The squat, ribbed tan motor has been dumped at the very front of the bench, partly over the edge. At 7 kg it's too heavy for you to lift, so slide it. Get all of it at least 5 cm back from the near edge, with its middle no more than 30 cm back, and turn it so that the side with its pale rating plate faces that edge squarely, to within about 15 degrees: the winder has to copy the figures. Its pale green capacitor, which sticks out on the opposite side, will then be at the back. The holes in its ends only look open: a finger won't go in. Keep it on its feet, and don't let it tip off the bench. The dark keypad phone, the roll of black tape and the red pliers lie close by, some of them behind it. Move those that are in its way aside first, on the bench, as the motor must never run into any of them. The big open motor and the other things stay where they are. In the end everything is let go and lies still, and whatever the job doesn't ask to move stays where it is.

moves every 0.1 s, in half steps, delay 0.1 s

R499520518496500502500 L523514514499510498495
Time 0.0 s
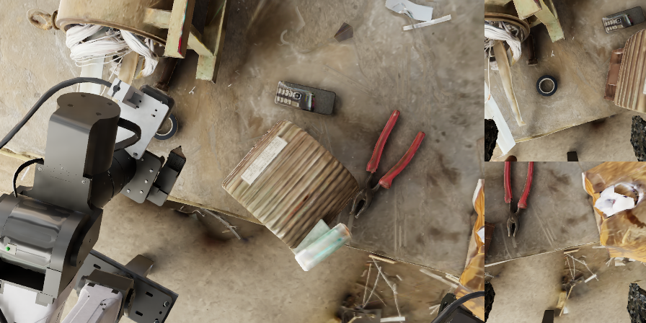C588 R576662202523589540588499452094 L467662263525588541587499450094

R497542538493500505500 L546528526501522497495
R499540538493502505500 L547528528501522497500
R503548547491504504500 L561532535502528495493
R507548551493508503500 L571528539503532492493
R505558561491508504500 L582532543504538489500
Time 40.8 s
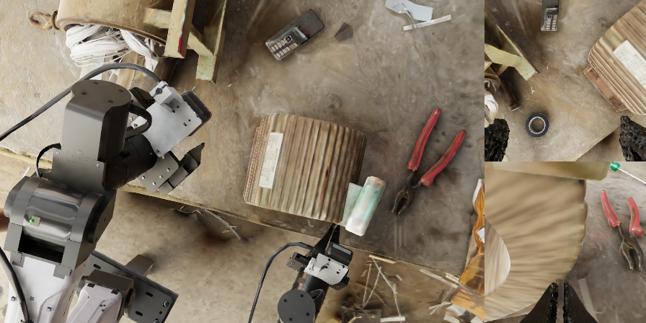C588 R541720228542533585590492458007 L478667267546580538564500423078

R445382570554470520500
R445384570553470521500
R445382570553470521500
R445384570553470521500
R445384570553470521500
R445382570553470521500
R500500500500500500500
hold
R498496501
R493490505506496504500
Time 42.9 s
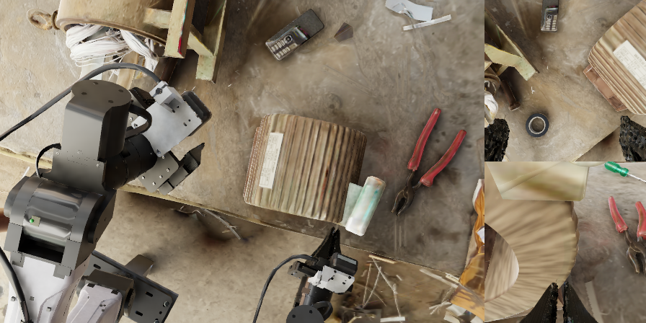C588 R540715225535529589593502463007 L478667267546580538564500423078

R464478522505454496500
R464492522504460494500
R464472529513468494500
R471440534527474497500
R478414536537476499500
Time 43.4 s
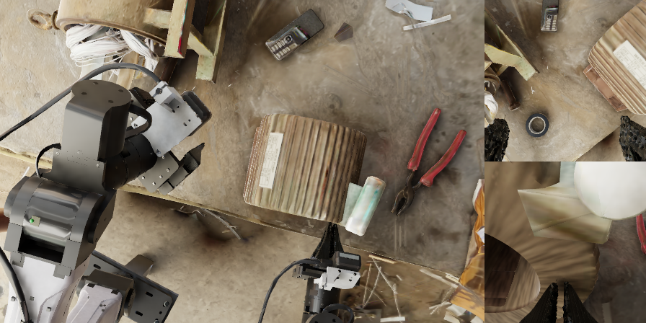C588 R538712228519527594598502480007 L478667267546580538564500423078

R484402538540478498500
R485404541540476498500
R487406545540476496500
R490406548541472495500
R500500500500500500500
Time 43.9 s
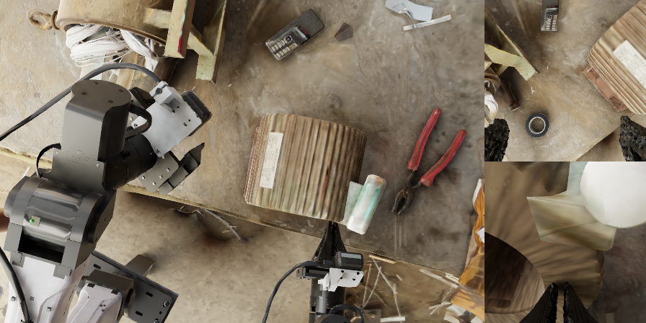C588 R538712229512524596599502487008 L478667267546580538564500423078

hold
R492498491
R492496492
R495494493
R504498498
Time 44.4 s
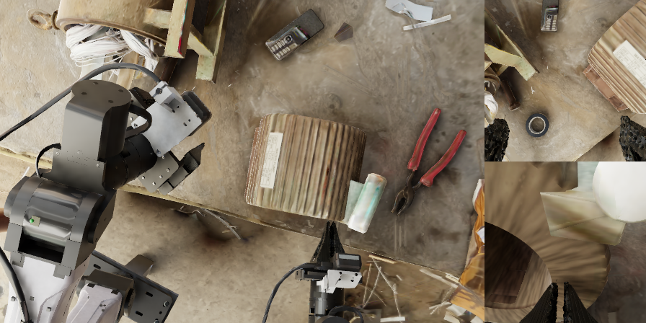C588 R537712228512524596599501487008 L478667267546580538564500423078

hold
R500494500
R498494501
R498494501
R498494501
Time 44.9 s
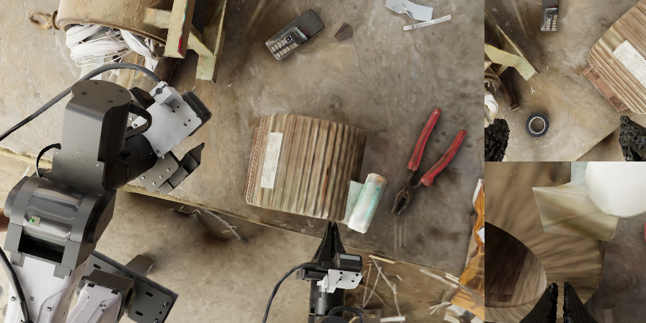C588 R538712228513525596599501486008 L478667267546580538564500423078

R498494501
R498496501
hold
hold
hold
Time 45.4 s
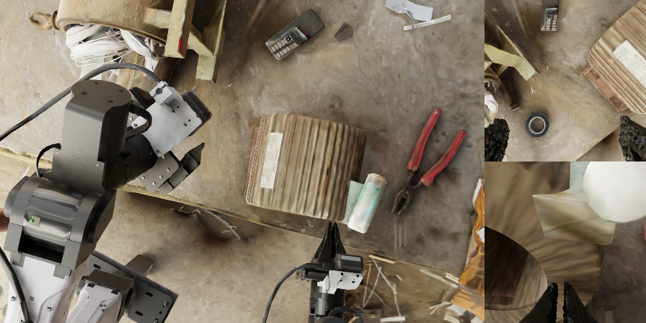C588 R538712228513524596599502486008 L478667267546580538564500423078

L520514515496498502489
L540526533493498505489
L556540550492498508476
L559540561495494509481
L557534567500492509490
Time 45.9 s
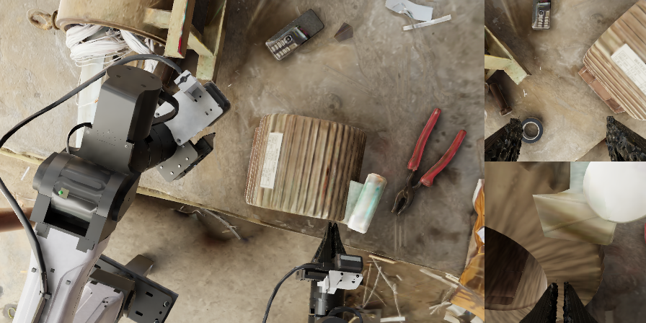C588 R538712228513524596599502486008 L484672270545584532562497421055

L556530565501492508481
L556534565501492508481
L556540563500492509490
L555544561498492510492
L554548559498492510492
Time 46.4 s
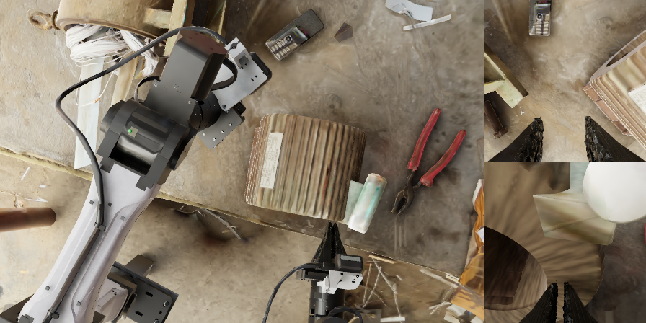C588 R538712228513524596599502486008 L497683281538588528563498422028

L551550558498492510500
L550556555498492510493
L547560554498492510493
L546564550498492510500
L531542537499494507500
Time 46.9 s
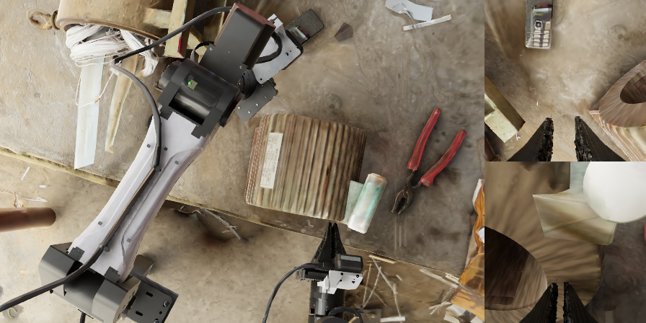C588 R538712228513524596599502486008 L507695290532592523564497423018

L531544537499494507494
L535546540499494507494
L543562544497496508500
L532554530497496508500
L529560527496496511495
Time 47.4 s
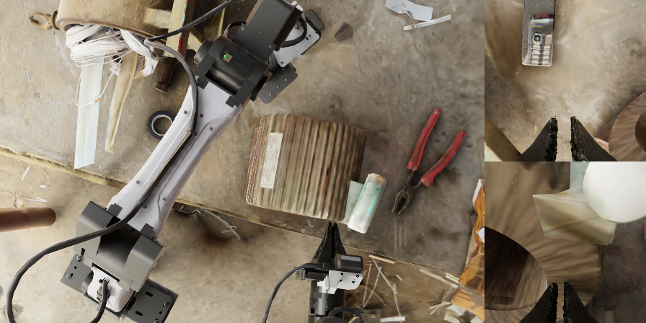C588 R538712228513524596599502486008 L514706296529594521565497424012

L532558530496496511495
L541566539496496511500
L534588522494496511500
L523602503492496512500
L520600496493496509500
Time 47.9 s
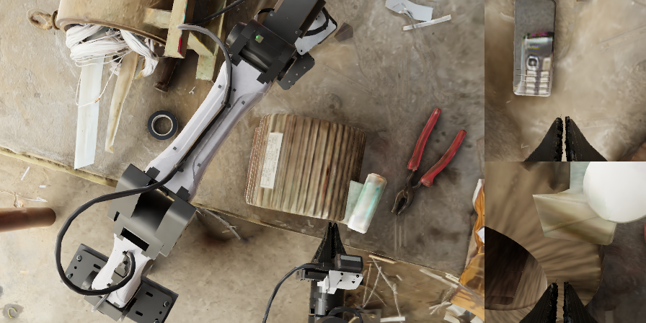C588 R538712228513524596599502486008 L521716302526595519565498424005

L517600495497496508500
L514606492497496508500
L505600491497496508500
L503586497498496505500
L493560514502488504500
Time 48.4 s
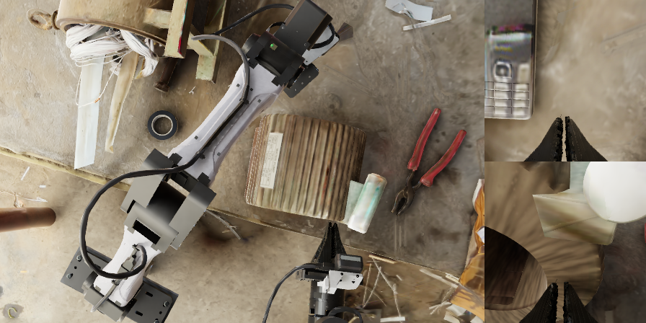C588 R538712228513524596599502486008 L524730301524595518565497424005

L486544528503482501500
L478534536504476500500
L475534537503474501500
L468536542503470503500
L463538545502468504500
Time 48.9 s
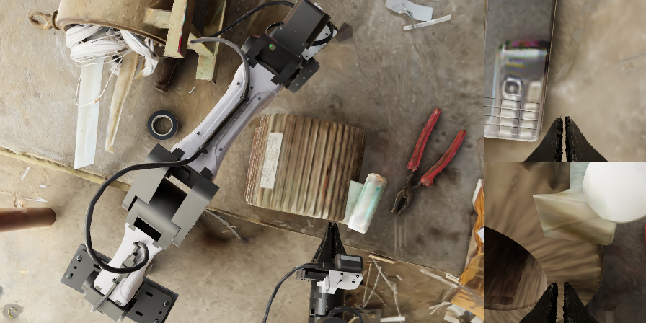C588 R538712228513524596599502486008 L525732305526594523571498430005

L466534547503468501500
L469526548504470500500
L473520553506470499500
L472520556506468499500
L476520545505476502500
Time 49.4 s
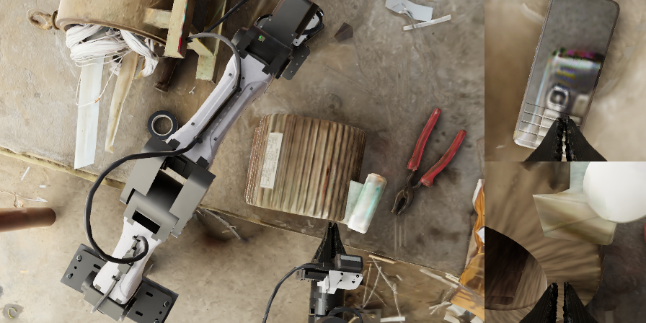C588 R538712228513524596599502486008 L521734312524593529581497441005

L480522530503482503500
L492498497503492503500
L501474471503498503500
L496432450504504500505
L484392433504508500500
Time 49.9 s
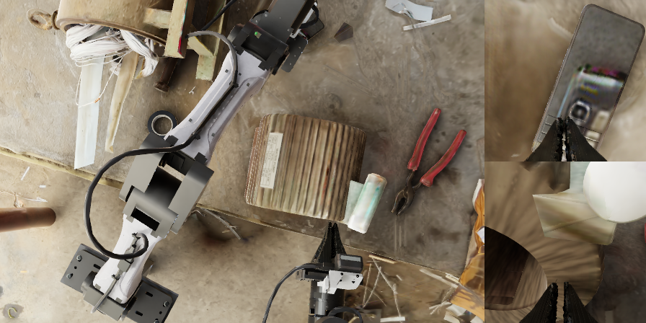C588 R538712228513524596599502486008 L519734314523592532584498446005

L478352433508510499508
L470330437511514495505
L457342431507516497510
L445366419503518501507
L437388405499520503516
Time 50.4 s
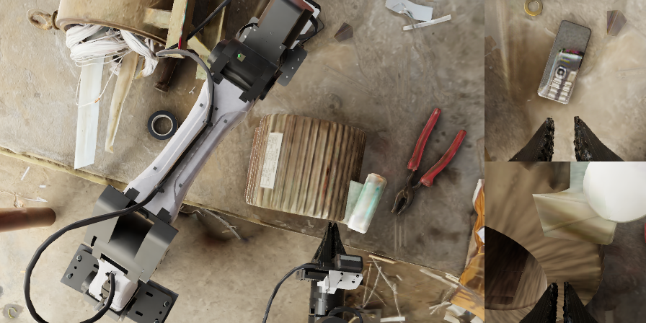C588 R538712228513524596599502486008 L516705305529588538581499442019

L431400397497522503513
L423404392497522503519
L419404393498522501513
L409414391498522501519
L402426390498522501513
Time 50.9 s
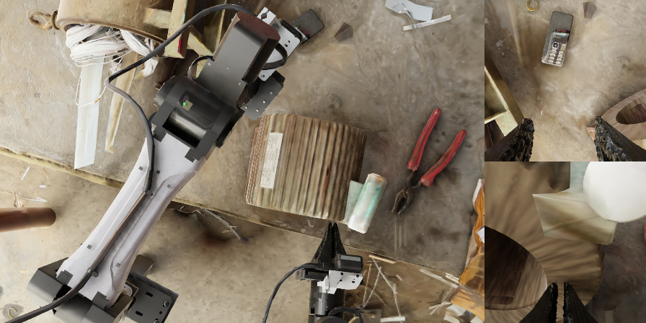C588 R538712228513524596599502486008 L505683289534586539575500434048

L406448399496520502519
L416466412496520502513
L432480425494520501507
L446492436494518501500
L458494444494516501509
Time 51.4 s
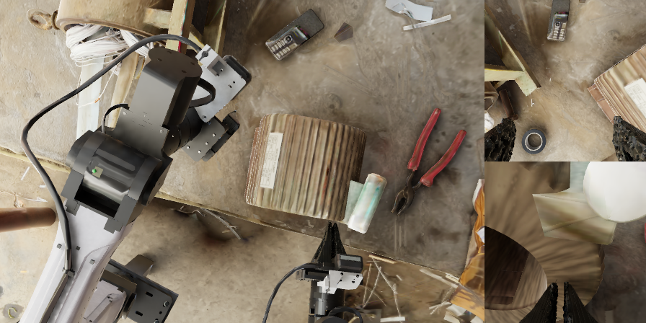C588 R538712228513524596599502486008 L487670275539584539570500429069

L467496449494516501509
L471494454496514500505
L475496458496512500500
L479498461496510500500
L481500462496510500500
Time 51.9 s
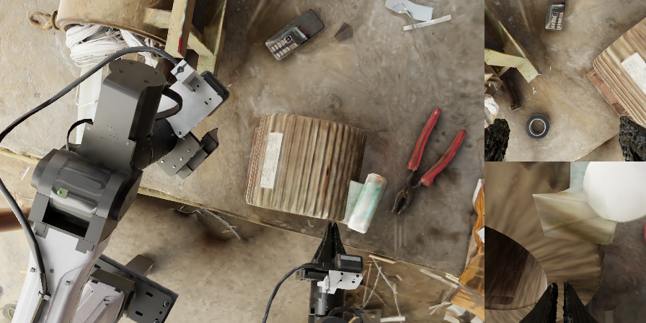C588 R538712228513524596599502486008 L482667271540584537567500426078

L482500464496510500500
L483500466496508500500
L483500466497508499500
L487502471497508499500
L493502473496508500500
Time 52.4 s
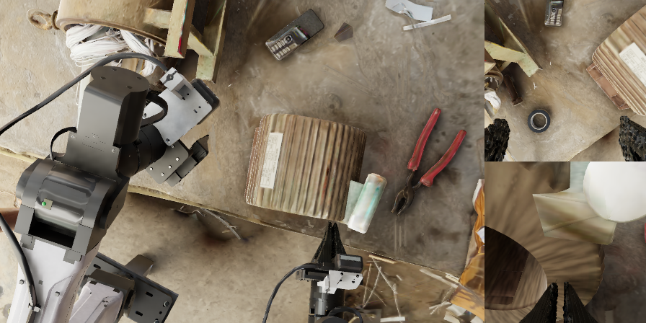C588 R538712228513524596599502486008 L479666269541584537566500425078

L496504476496506500500
L497506477495506498500
L498504479495506498500
L498504479496506500500
L498504481
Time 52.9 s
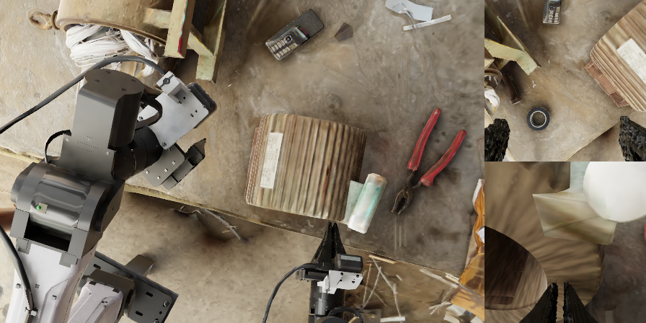C588 R538712228513524596599502486008 L478666268542584535565500424078

L498502486
L499502492
hold
hold
hold
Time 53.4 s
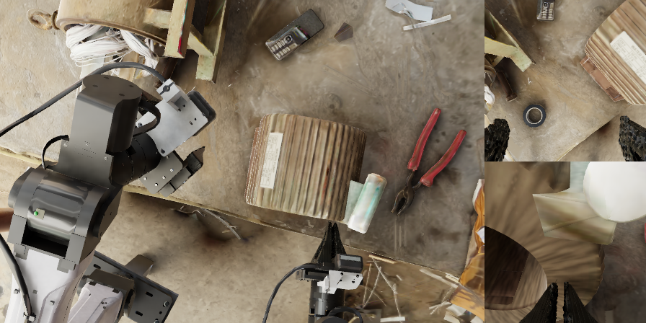C588 R538712228513524596599502486008 L478667265542584533563499423078

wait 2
L519512518498498501490
L537524536497496503490
L555536552495496504477
L566546572494492507482
L564542581500488509491
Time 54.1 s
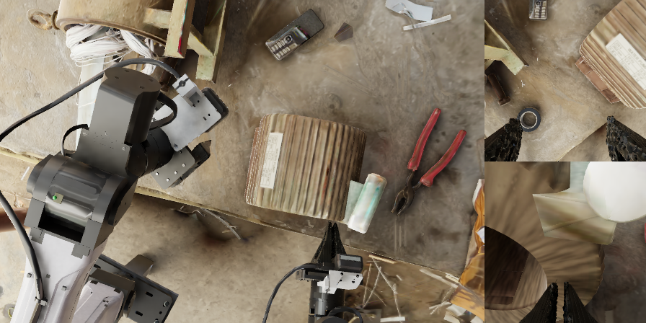C588 R538712228513524596599502486008 L483671267542586528561496421056

L563534586503486507482
L562526587508486508482
L562526587509486505490
L561536585507488506491
L562542582505488507491
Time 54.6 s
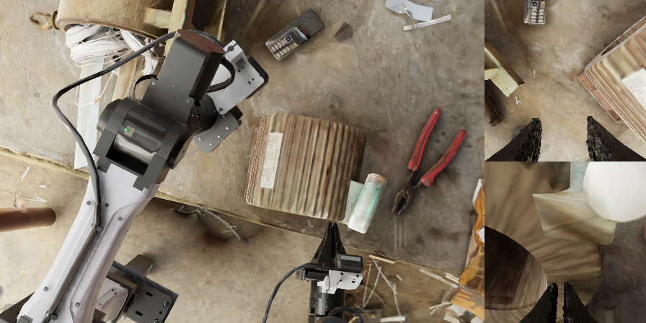C588 R538712228513524596599502486008 L494681277537590524563495422032

L561544580506488508495
L560548579506488508493
L559550575506488508493
L558554573505488507500
L557558571505488507493
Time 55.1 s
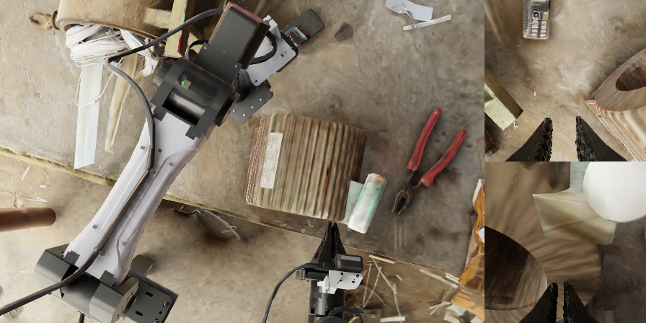C588 R538712228513524596599502486008 L505693288531593521565495424019

L557562571505488507493
L556562569506490508500
L557566567506490508495
L556570563504490509495
L553574558504490509500
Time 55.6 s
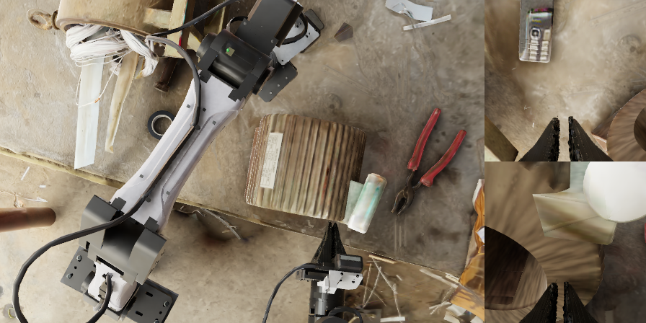C588 R538712228513524596599502486008 L513705296528594519566495425007

L549580548503490507500
L543582538505490507500
L540576531507490506500
L535564531509492505500
L531560526508492503500
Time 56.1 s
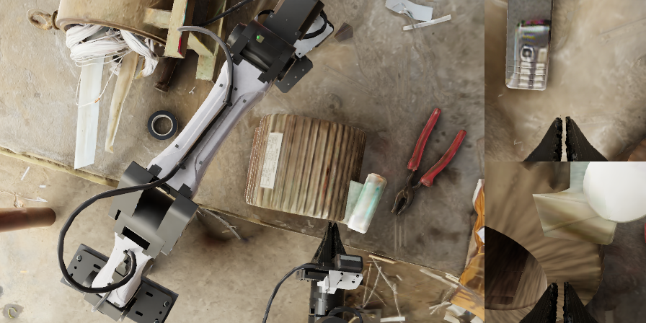C588 R538712228513524596599502486008 L520717301525595517567496426005

L524558520506492504500
L518556516504492505500
L516558511503492507500
L512560508503494507500
L511562506501494508500
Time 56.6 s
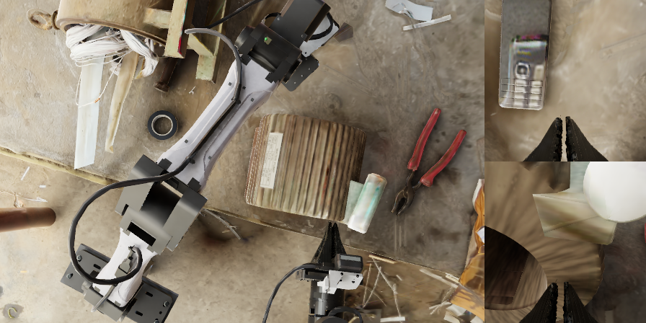C588 R538712228513524596599502486008 L523721302527594519567496426005

L511560506501494508500
L510556509503492507500
L509552507503492507500
L507548506503494507500
L508540508502494506500
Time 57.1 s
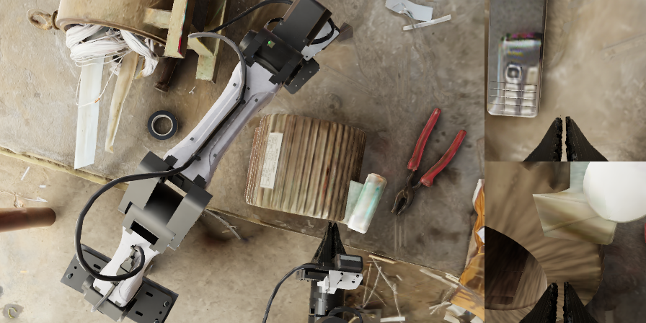C588 R538712228513524596599502486008 L524725302526595519567496426005

L506538508502494506500
L505538507501494508500
L504538505501494508500
L503534503501494506500
L502518506
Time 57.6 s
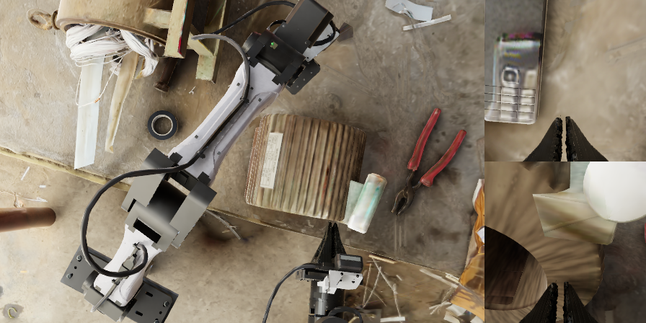C588 R538712228513524596599502486008 L525730302524595519568498427005

L501504506
L498498505
hold
hold
hold
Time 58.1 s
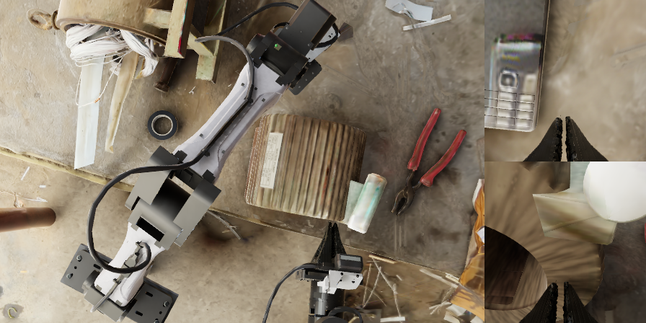C588 R538712228513524596599502486008 L525730303523595521569499428005

hold
L501506502
L503510503
L506516504
L506518504
L506518504
L503514503
L503514503
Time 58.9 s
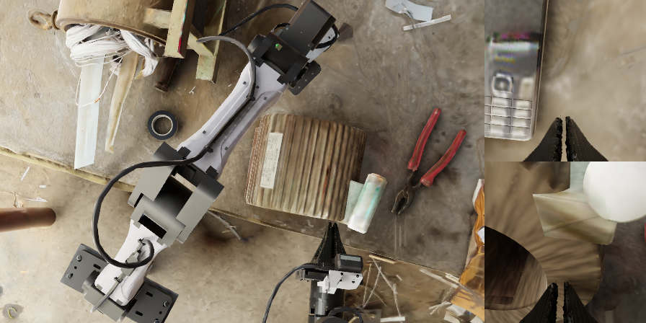C588 R538712228513524596599502486008 L525733303523595521569499428005

L502520499
L502520499
L501524497
L499524498
L499522498
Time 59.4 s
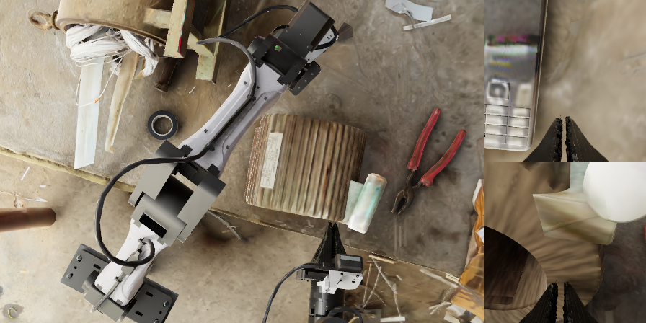C588 R538712228513524596599502486008 L526736303523595521569499428005

L501522497
L502522499
L499520498
L498526496
L498532494
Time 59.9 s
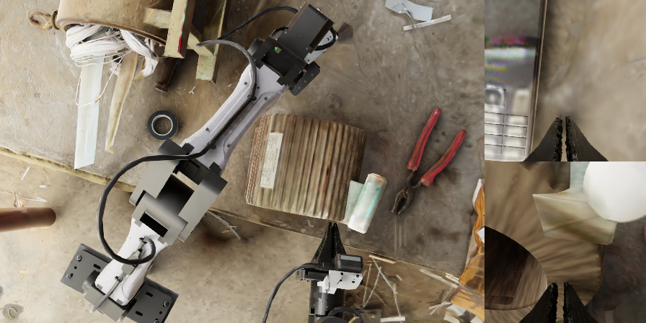C588 R538712228513524596599502486008 L526737304524594522569499428005

L494534492
L500500500500500500500
L500500500
hold
hold
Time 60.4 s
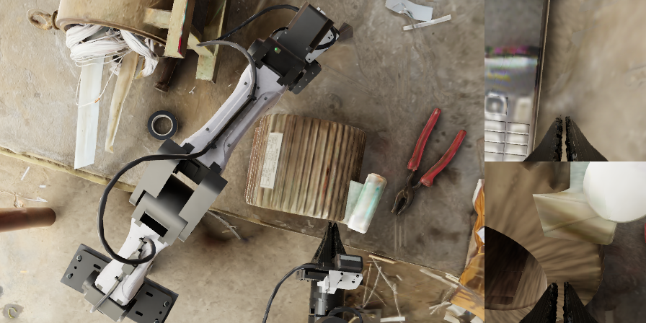C588 R538712228513524596599502486008 L527737305525594524570500428005

L494506511500494500500
L489510524502488499500
L485512535504482498500
L484512544506480498500
L480512550506478498500
L476514554506476498500
L477514543504480498500
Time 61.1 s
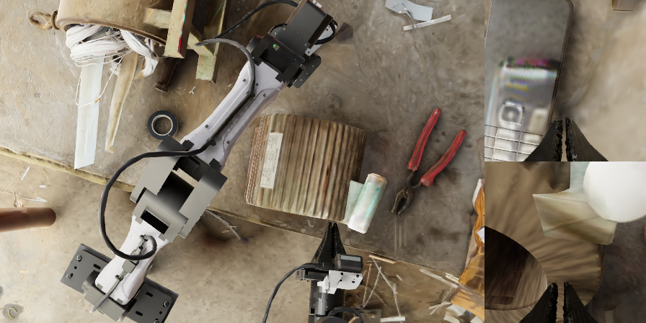C588 R538712228513524596599502486008 L527737310525592528576499435005

L475514539502482499500
L475514537503482501500
L475514539503482501500
L476514530503486501500
L478514529501486502500
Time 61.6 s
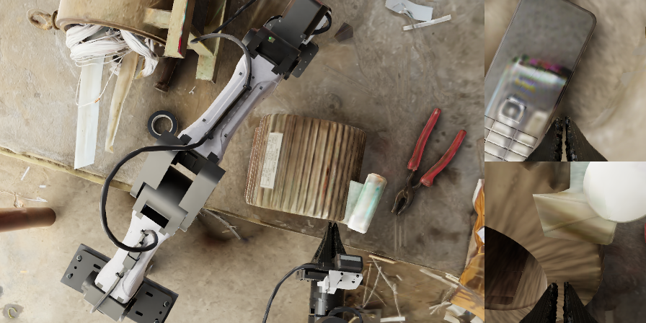C588 R538712228513524596599502486008 L525737315525591532581499441005

L477514527501486502500
L476514530501486502500
L473514529501486502500
L475512528502488504500
L477514523502490504500
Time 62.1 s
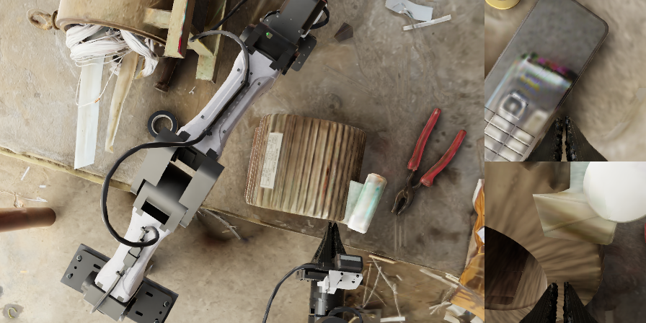C588 R538712228513524596599502486008 L524737318524591534584499445005

L479514518502492504500
L480514515500494504500
L480514513500494504500
L481514512500494504500
L482514510499494503500
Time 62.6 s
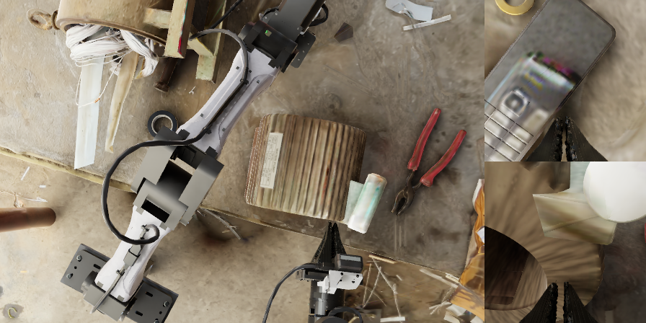C588 R538712228513524596599502486008 L524737319523591535585499447005

L484514509
L485512506
L488512503
L492512497
L496512495
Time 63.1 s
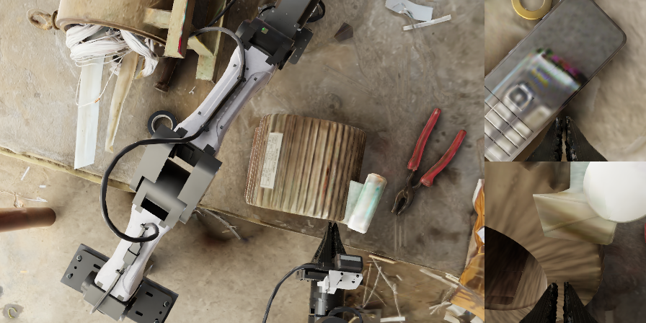C588 R538712228513524596599502486008 L522737320522590537586500449005

L496512495
L496512495
L495512493
L495512493
L500486476497504503500
L503462462498506501500
L495424439498510501500
L491386419500516500500
L485346411503520497508
L498350440508518492507
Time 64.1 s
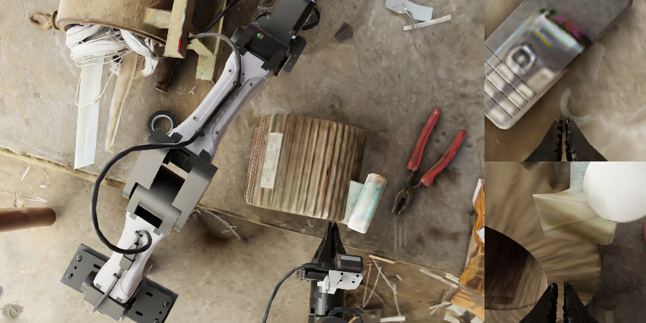C588 R538712228513524596599502486008 L517735312518593532586501449008

L503326446514520487500
L513360460514520487506
L500356439510522489506
L491342428510524487500
L496360436508522488509
